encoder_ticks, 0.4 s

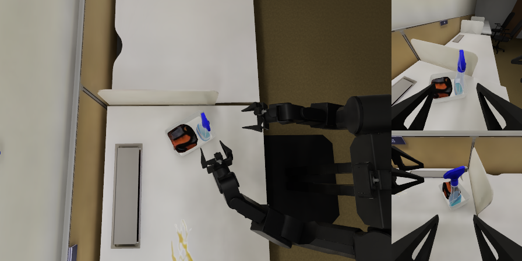R joints 12 9 -6 -133 -12 -1 62, 342 -251 274, 86 0 -51, 0 -100 0, 67. L joints 33 1 -29 78 29 -37 -42, 483 -138 282, 32 -89 -34, -94 -34 1, 80. Camera 555 -14 1367, -1 -17 -98, -100 2 1
2180,2153,1975,533,1917,2036,2758,67,2419,2063,1717,2939,2383,1628,1567,80

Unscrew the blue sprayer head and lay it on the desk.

2183,2158,1971,525,1913,2033,2759,67,2467,2074,1676,2876,2398,1606,1590,75
